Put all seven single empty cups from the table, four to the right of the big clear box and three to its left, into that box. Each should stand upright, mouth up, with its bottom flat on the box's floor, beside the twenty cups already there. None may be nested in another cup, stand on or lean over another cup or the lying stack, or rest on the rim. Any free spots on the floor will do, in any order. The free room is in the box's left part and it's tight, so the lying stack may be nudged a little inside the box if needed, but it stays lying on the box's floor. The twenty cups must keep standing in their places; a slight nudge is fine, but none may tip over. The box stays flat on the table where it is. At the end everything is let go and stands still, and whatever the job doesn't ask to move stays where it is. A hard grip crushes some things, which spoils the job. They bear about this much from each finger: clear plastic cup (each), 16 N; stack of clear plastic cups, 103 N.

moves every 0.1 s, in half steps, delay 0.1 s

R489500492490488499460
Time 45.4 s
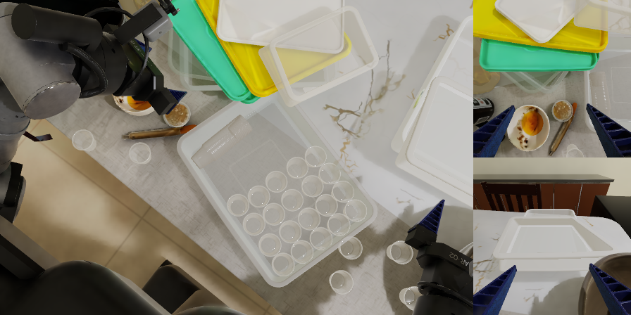C577 R595663263549527583587498450104e533654147 L470665327544582537562502421103e403645270

R481502486479474495460
R480496481476470493466
R479496482477472495485
R479494482478470494495
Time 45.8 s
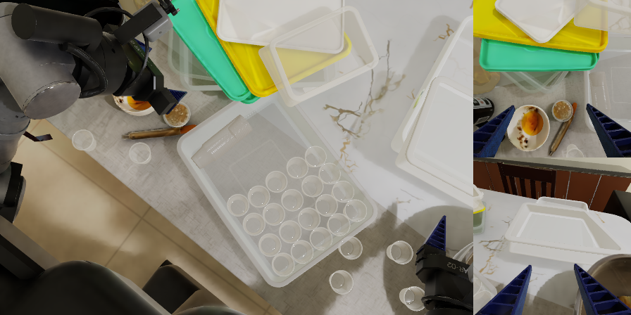C577 R591664260534539585594491467059e546646140 L470665327544582537562502421103e403645270

R479496482477470492500
R480498481476472493500
R479500482477470495500
R481504483478470494500
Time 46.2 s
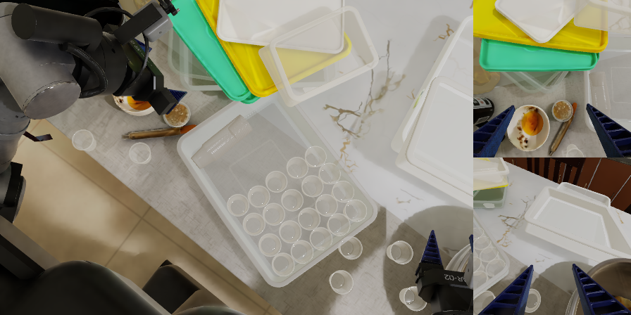C577 R585665256516553583598484491057e563633135 L470665327544582537562502421103e403645270

R486512483478472494500
R487518484477472495500
R488524486474472494500
R491526489477470495500
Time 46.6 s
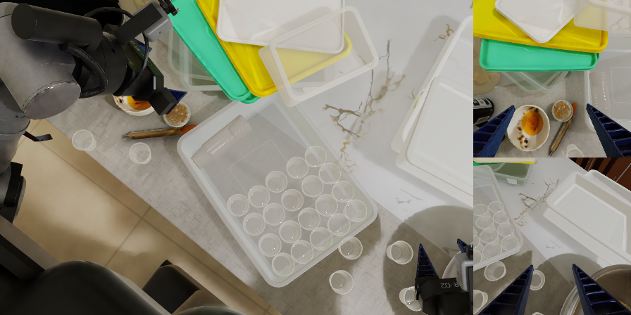C577 R581668252501566575597481516057e575620136 L470665327544582537562502421103e403645270

R493528492477470495500
R498530492475472496500
R494528494477472495500
R498530496477472495500
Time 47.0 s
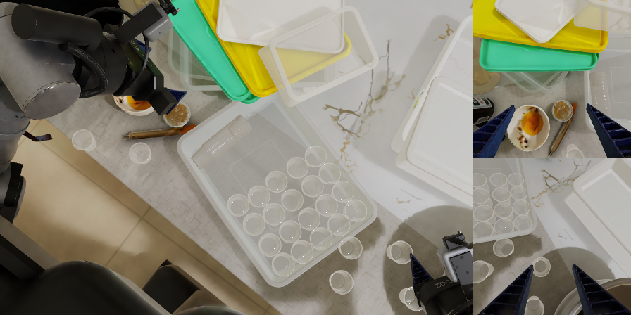C577 R579673250488579560590482540057e583614145 L470665327544582537562502421103e403645270

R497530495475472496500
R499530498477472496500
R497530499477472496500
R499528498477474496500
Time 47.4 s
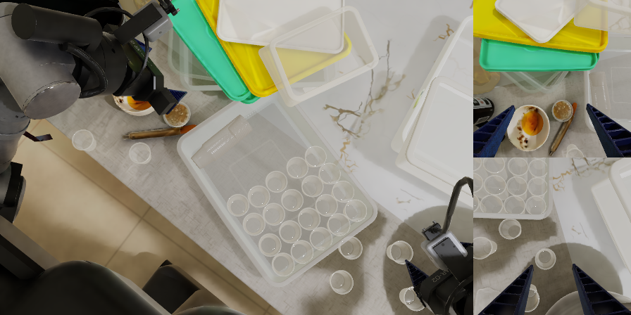C577 R578680249480589542578488561057e587615156 L470665327544582537562502421103e403645270

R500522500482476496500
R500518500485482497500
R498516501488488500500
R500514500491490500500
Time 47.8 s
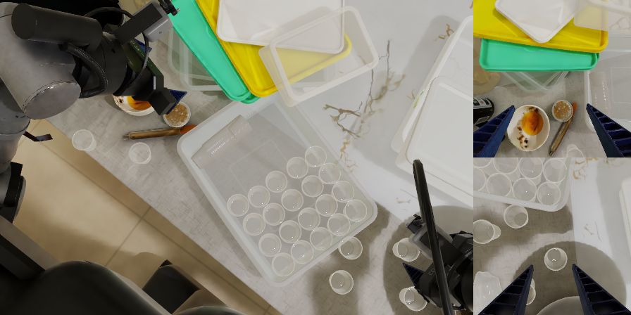C577 R578685249477593527567495574057e589617167 L470665327544582537562502421103e403645270

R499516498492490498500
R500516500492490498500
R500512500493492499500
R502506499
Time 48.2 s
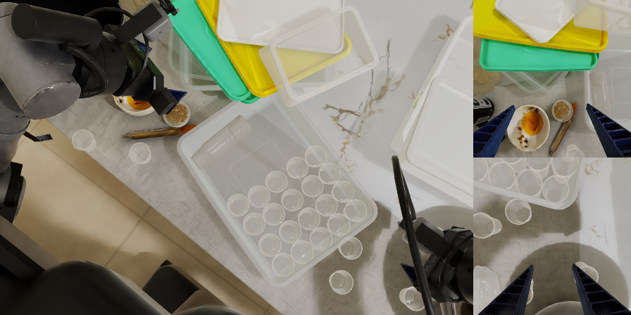C577 R578688249476595520562499579057e589618171 L470665327544582537562502421103e403645270

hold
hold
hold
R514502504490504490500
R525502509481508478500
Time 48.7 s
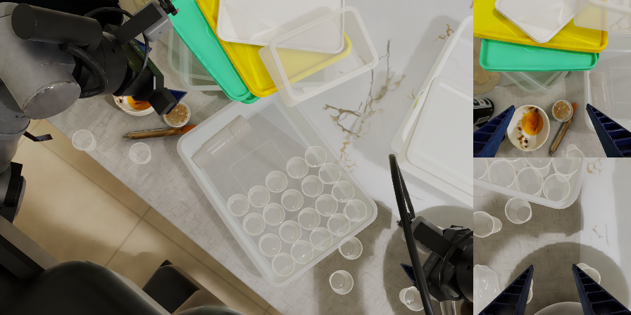C577 R579688249478596517562500579057e589618174 L470665327544582537562502421103e403645270

R528496517479508475500
R530498513477508474500
R531498515478508476500
R531500515478510476500e493472575
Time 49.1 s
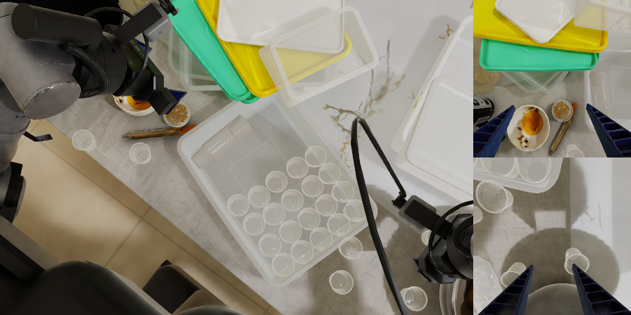C577 R585688251496600502567501575057e588617187 L470665327544582537562502421103e403645270

R520500507487506484500e500466546
R517498506488504486500
R523500505485506485500
R517500511488506486500
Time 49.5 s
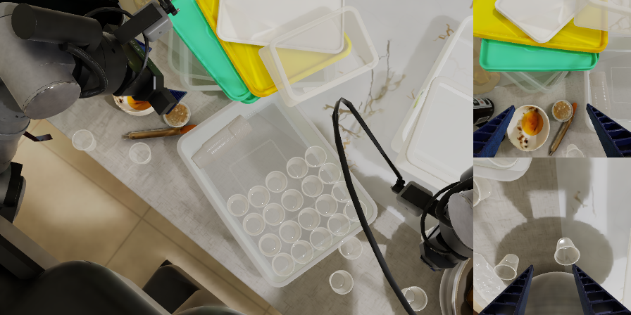C577 R590688252509599490570501571057e587613198 L470665327544582537562502421103e403645270

R514500504492504490500e497474527
R509502504494502494500e499470523
R518502504492504490500
R512506505492504490500
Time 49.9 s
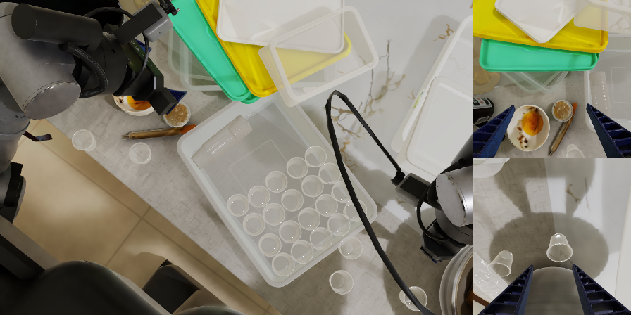C577 R592689254515597484572500569057e585609205 L470665327544582537562502421103e403645270

R512504505493504492500
R513502502494504494500e491482525
R507502501e497482515
R505498502
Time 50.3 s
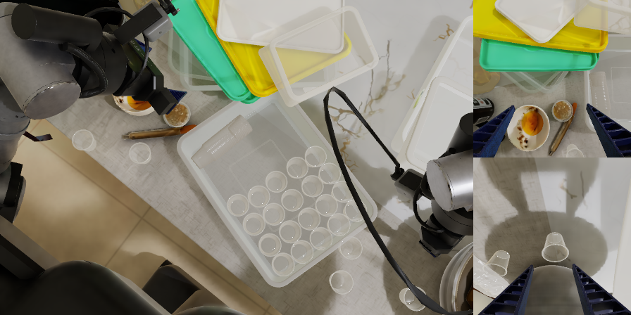C577 R594690254519596479574500568057e583608209 L470665327544582537562502421103e403645270

hold
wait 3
R503512501503500496500
R505524502505500493500
R501534497503498496495
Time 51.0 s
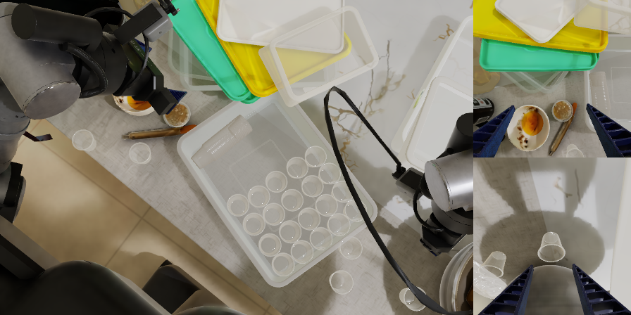C577 R595691255522596480574497567057e583608210 L470665327544582537562502421103e403645270

R498538496500498500495
R499530498498500501493
R499520498498500501495e497496506
R500510500500500500490e500490504
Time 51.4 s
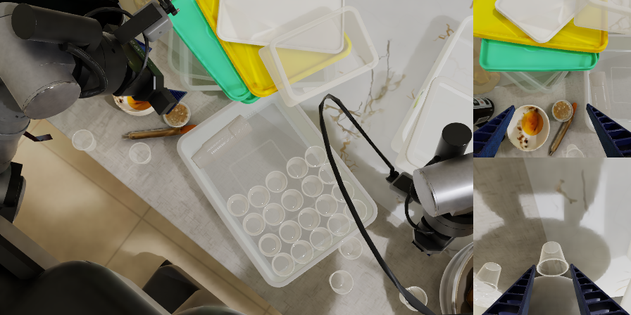C577 R595697255522596481574497568050e582611210 L470665327544582537562502421103e403645270

R504500500501500497490
R502500499500500500491
hold
hold
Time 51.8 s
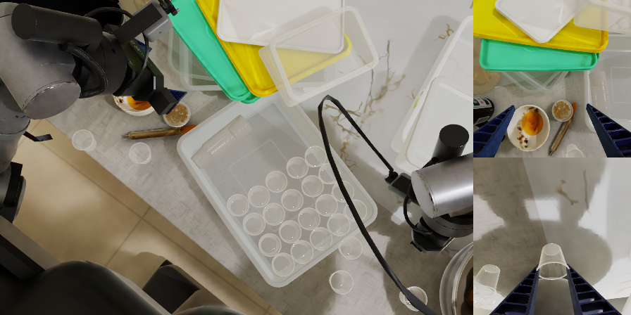C577 R595698254522595481574496567039e582609210 L470665327544582537562502421103e403645270

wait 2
R500476500
R500452500
R498440505502512499500
R494444506502526499500
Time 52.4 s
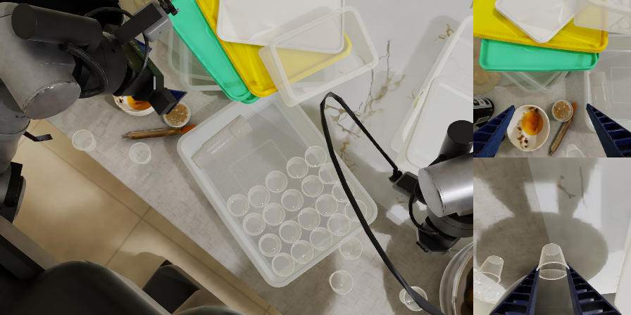C577 R595692254522596480575497566039e583607210 L470665327544582537562502421103e403645270

R484452509502534499500
R476460511500538500500
R465470515500536500500e482472533
R463476516500538500500e482470533
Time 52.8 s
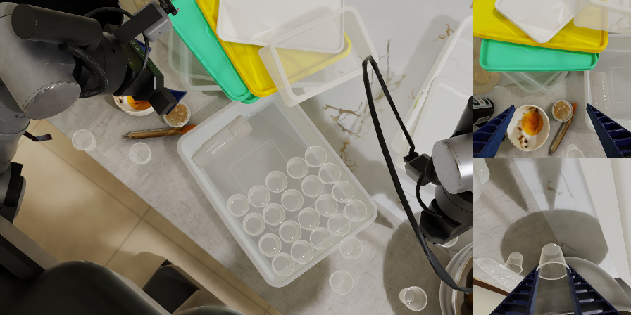C577 R591683256516596475589497545039e581603214 L470665327544582537562502421103e403645270

R465482515499538498500
R462488514499538498500
R457492517500536500500
R455494518500538500500e478486526
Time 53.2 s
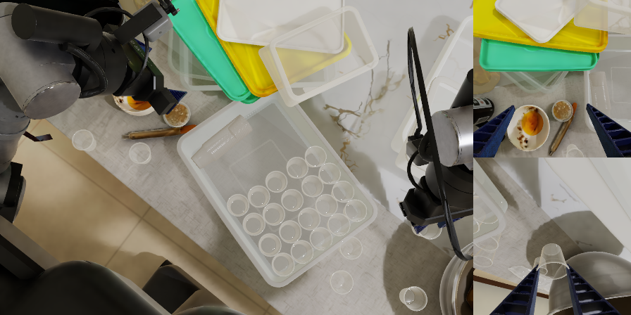C577 R582680259509596472598496518039e577600221 L470665327544582537562502421103e403645270

R454496516500538500500e480484525
R461496517501538497500
R459500516500538500500
R457500517500538500500
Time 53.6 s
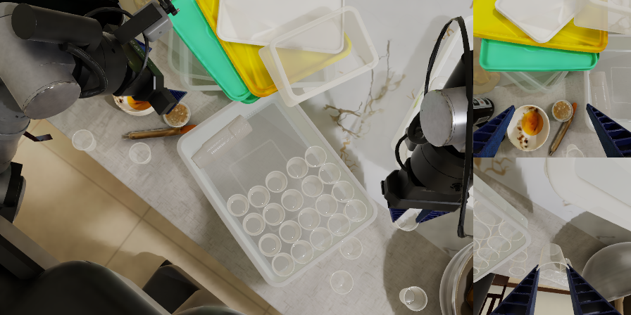C577 R572679263501596471599496490039e573599225 L470665327544582537562502421103e403645270

R454498516500538500500
R454498516500536500500
R455498518500536500500e486488512
R455500518501538502500e490486510
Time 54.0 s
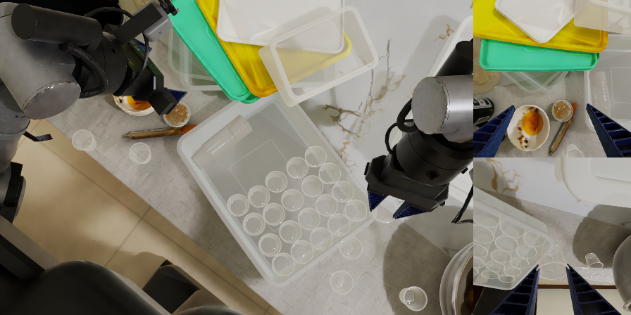C577 R562679266492596472592496462039e570600228 L470665327544582537562502421103e403645270

R463500516499538498500
R459500516499536498500
R453498519500536500500
R452498517501536502500
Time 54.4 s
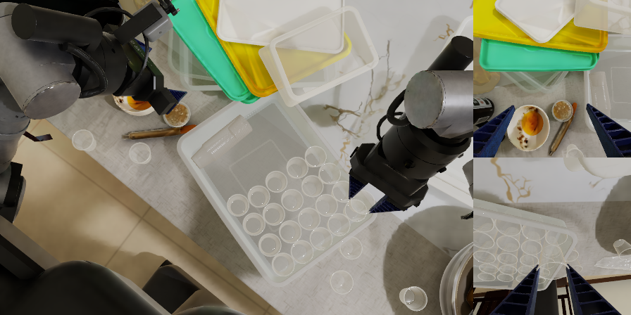C577 R553679270485596475577496437039e568598229 L470665327544582537562502421103e403645270

R451500515501536502500
R453500514501536502500
R454500516500536500500
R456500515498536501500
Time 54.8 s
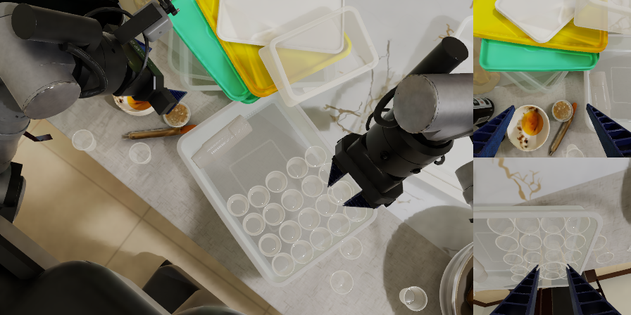C577 R543679274478596481556496417039e569599228 L470665327544582537562502421103e403645270

R453500514499536503500
R453500514501538502500
R453500514500536500500
R453500514500534500500
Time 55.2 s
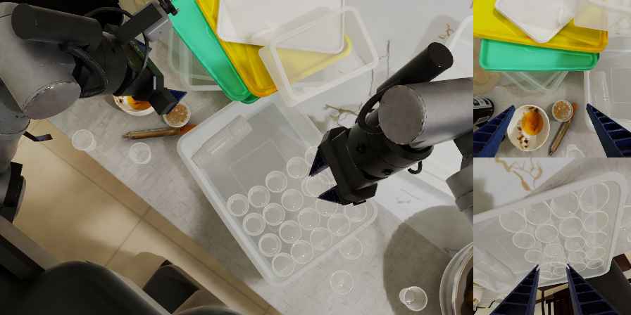C577 R534679277473596488530496405039e571599227 L470665327544582537562502421103e403645270

R455500513500536500500
R457502513500536500500
R457504513500534500500
R457504513500534500500
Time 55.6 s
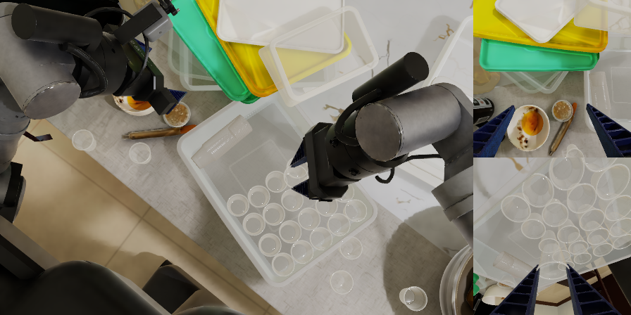C577 R524679281471596496502496400039e572599226 L470665327544582537562502421103e403645270

R457504513500536500500
R457504513500536500500
R476504506500518500500
R478506505502514499500
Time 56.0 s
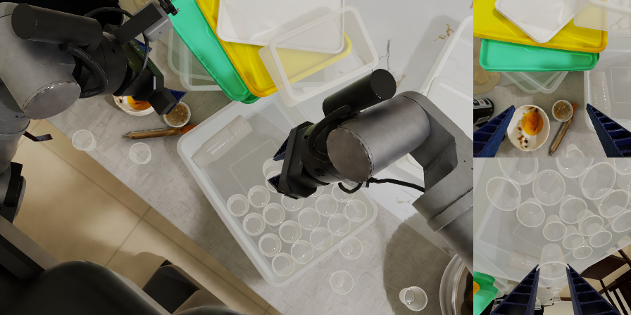C577 R515680284470595503476496403039e572598226 L470665327544582537562502421103e403645270

R475508509502522499500
R471508505500520500500e493510504
R483506502499512498500e495512503
R486508499498508501500
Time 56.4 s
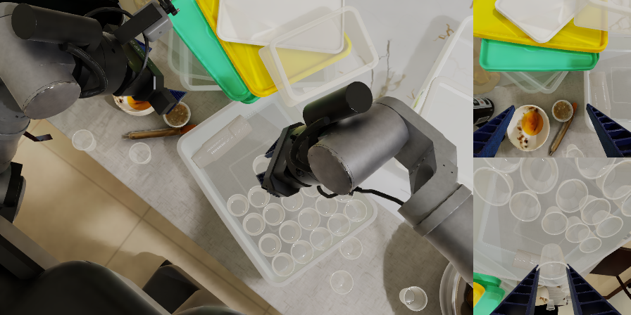C577 R511681286472596508463497407039e571599227 L470665327544582537562502421103e403645270

R491510500500508500500
R491512500500508500500
R491514500500508500500
R491514500500510500500
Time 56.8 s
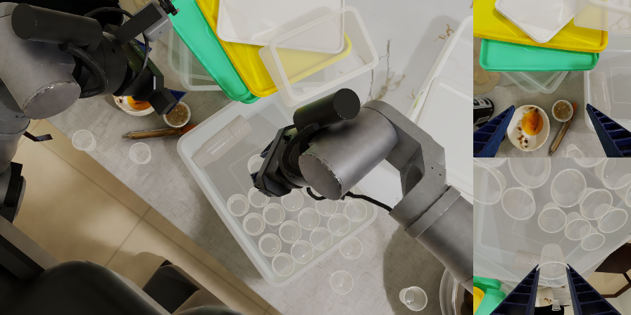C577 R509683287472596510456497410039e570600227 L470665327544582537562502421103e403645270

R490514499498508501500
R492508498
R497504499
hold
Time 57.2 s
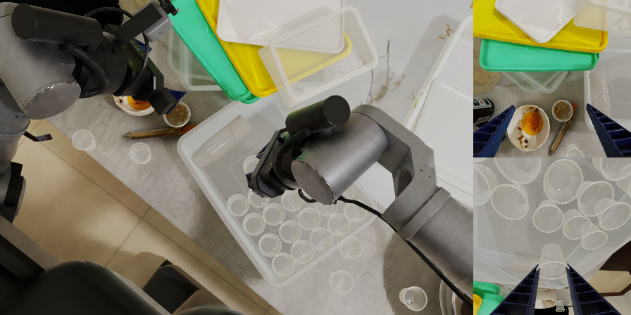C577 R507685287472595511453496412039e569601228 L470665327544582537562502421103e403645270

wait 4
R500518500500502500500
R499536498500504500500
R497550495
R499556498
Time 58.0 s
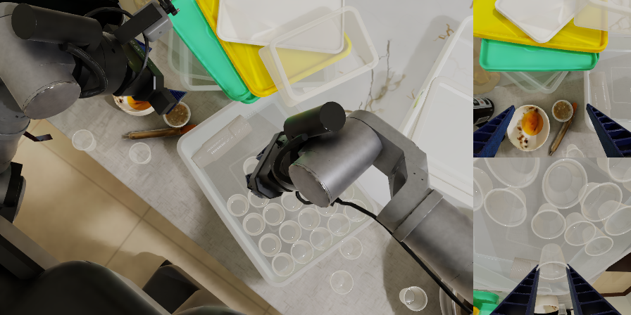C577 R507690287473595511451496413039e569604228 L470665327544582537562502421103e403645270

R501538497
R502518499
R499504503502500499509
R500502500500500500509
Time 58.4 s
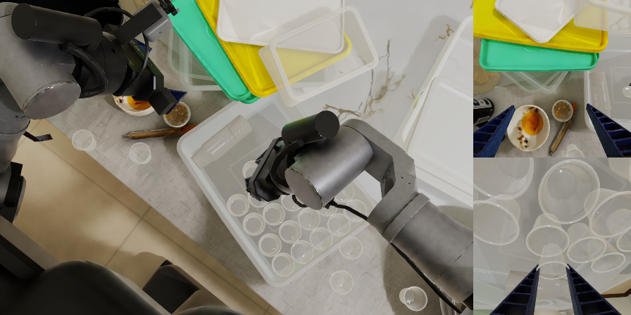C577 R507696287473596511451496413040e567607228 L470665327544582537562502421103e403645270

R499500498500500500506
hold
R499476498
R499454498
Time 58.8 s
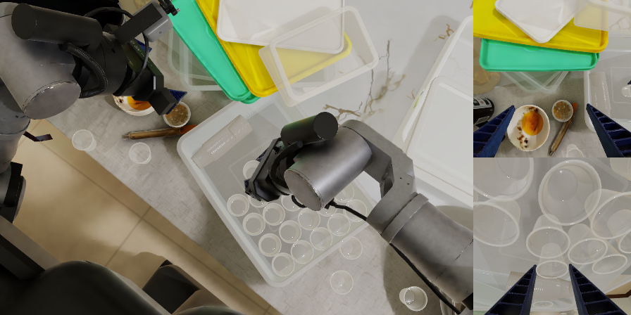C577 R507696287473596511451496413047e568607228 L470665327544582537562502421103e403645270

R499436503
R499430503
R520454487499494494500e516482491
R542484468497492486500e521490484
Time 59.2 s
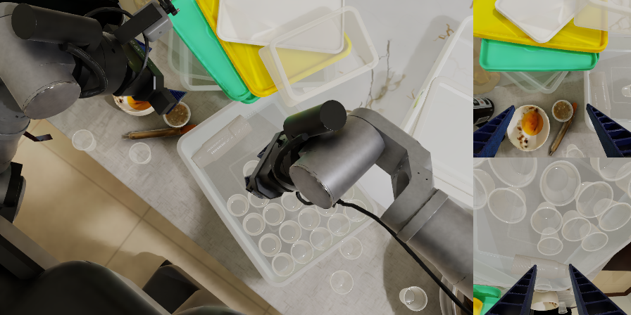C577 R508685286474596511451497413047e570601227 L470665327544582537562502421103e403645270

R549498457496492484500
R549498457496490484500
R552498458497490481500
R554500457497490481500
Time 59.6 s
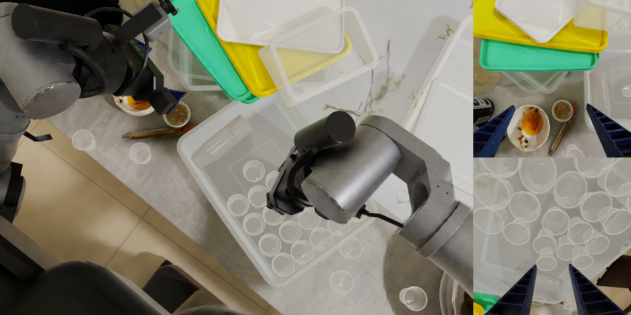C577 R518684278485599507456499410047e574598224 L470665327544582537562502421103e403645270

R554498457495490482509
R554498457495490482509
R552498458497490481505e518494479
R554500457497490481500e520498478
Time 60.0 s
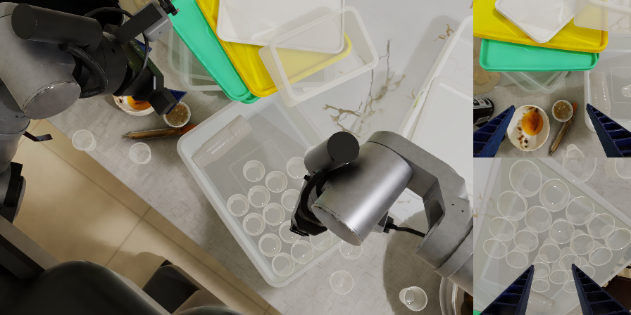C577 R530684269498600503463502407055e578594220 L470665327544582537562502421103e403645270

R549500457496492484500
R551500456496490484500
R553498455495490482500
R554498457495490482500
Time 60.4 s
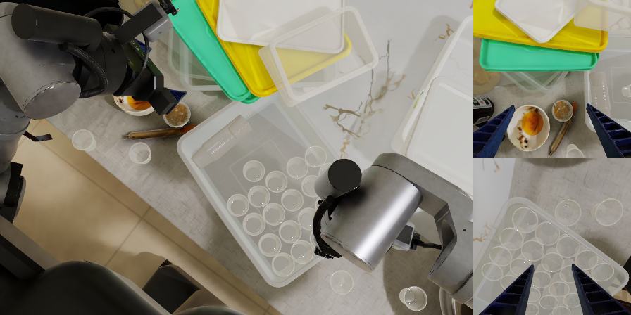C577 R541684260510599500469503405055e582592215 L470665327544582537562502421103e403645270

R552498458495490482500
R554498457495490482500
R552498458497490481500e516502475
R554498457497490481500e517504472
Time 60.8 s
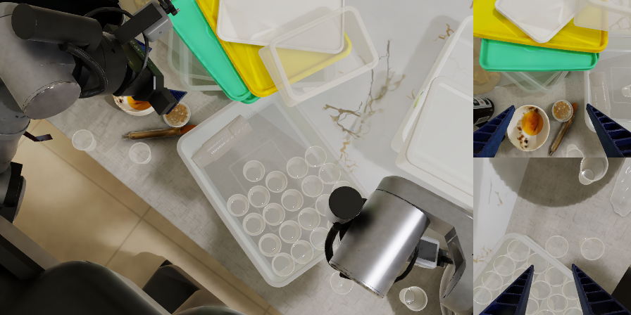C577 R553684251524597498476504403055e584590211 L470665327544582537562502421103e403645270

R548500455496492484500
R551500456496492484500
R552500453493490483500
R553500455493490483500
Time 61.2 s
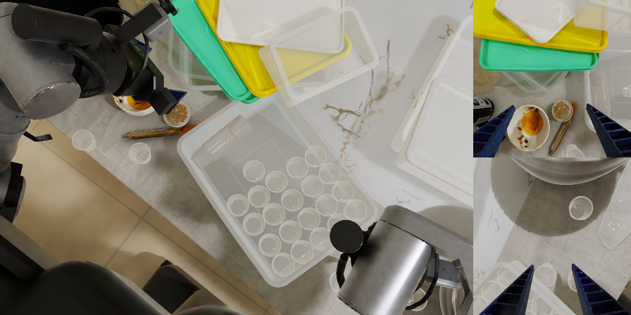C577 R564683243536593497483504402055e587589206 L470665327544582537562502421103e403645270

R551502456495490482500
R551502456495492482500
R529502470497496490500
R524506478498496492500
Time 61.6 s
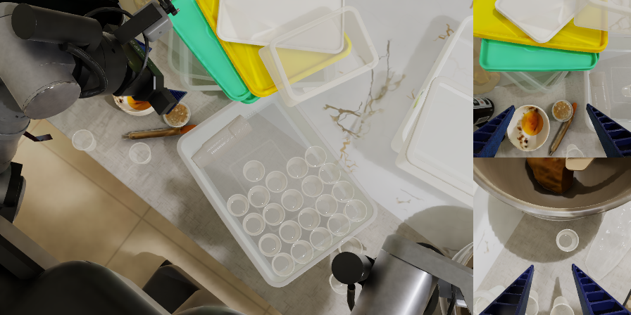C577 R574684235547588497489502401055e589589202 L470665327544582537562502421103e403645270

R529508475497494490500
R529510470497496490500
R517506481497496495500
R511510487497498495500
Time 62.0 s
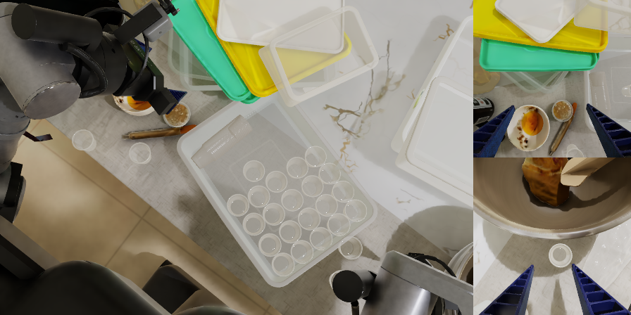C577 R579685230552585497493501400055e590590199 L470665327544582537562502421103e403645270

R511512491499498494500e502522495
R508514489e502524492
R508512493499498498500
R509510495500498496500
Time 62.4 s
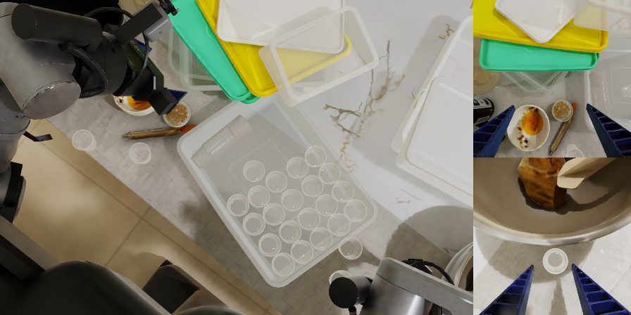C577 R581688228555583497494501400055e590593198 L470665327544582537562502421103e403645270

R510512492
R507512492498498496500
R506506494
R503502496
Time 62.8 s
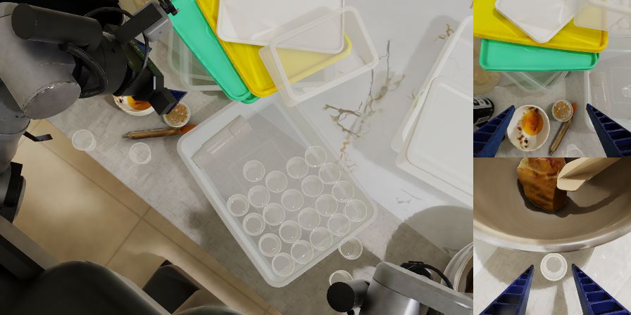C577 R583690227557582498496500400055e590594198 L470665327544582537562502421103e403645270

hold
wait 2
R502512499
R502524499
R499530498500500500495
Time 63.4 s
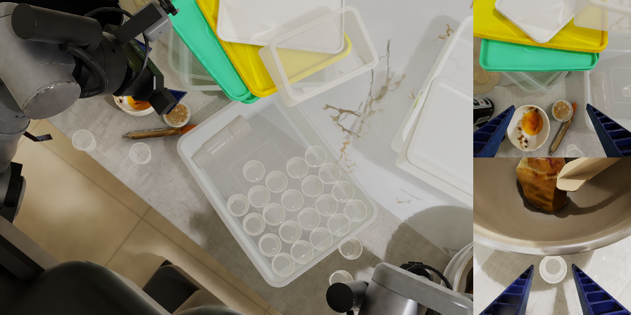C577 R583692227558582498496500400055e590596198 L470665327544582537562502421103e403645270

R499530498500500500495
R497524499498500501494e500532491
R497518499e500530488
R496508502501502502490
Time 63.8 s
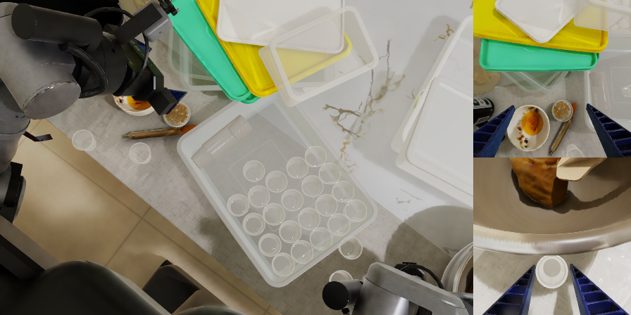C577 R583697227558582497496499400049e590600198 L470665327544582537562502421103e403645270

R499502503500500500490
R499500503500500500492
hold
hold
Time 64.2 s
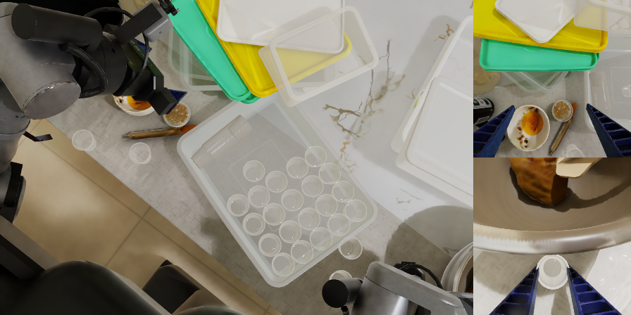C577 R583698227558582497495500400040e590602198 L470665327544582537562502421103e403645270

hold
R498478501
R498454501
R499438510502492499500
R494434515503486501500
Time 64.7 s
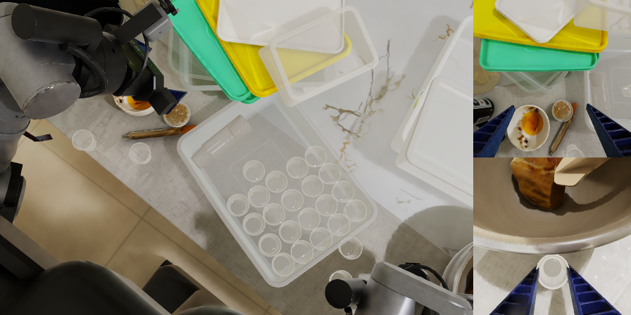C577 R583692227557582497496499400040e590598197 L470665327544582537562502421103e403645270

R483444528503484501500
R475452541502482499500
R466468551500480500500
R465478556502480499500
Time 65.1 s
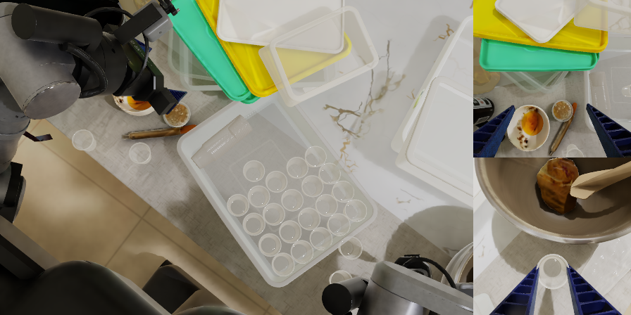C577 R579681233557582504508499400040e590592199 L470665327544582537562502421103e403645270

R464486559502480499500e476480552
R464492559500480500500e474476553
R467496557502480499500
R466498555502482499500
